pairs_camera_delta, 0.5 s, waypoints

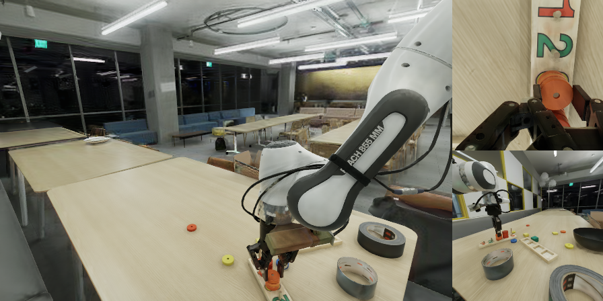R 120 317 564, 1 97 25, -97 8 -25, 36. Camera 500, -2 -97 -25

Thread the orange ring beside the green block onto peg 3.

position x=+0 y=+1 z=+0 rotation rx=+0.1 ry=-0.1 rz=+0.0 grip=+16
